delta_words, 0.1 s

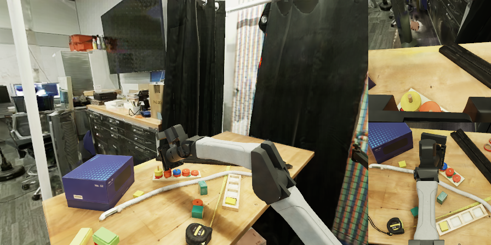R -85 393 714, -46 51 73, 84 -3 55, 32. Camera 447, -1 25 97, 100 4 0

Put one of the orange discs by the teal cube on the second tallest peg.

R right 1 up 5 near 1 open 17
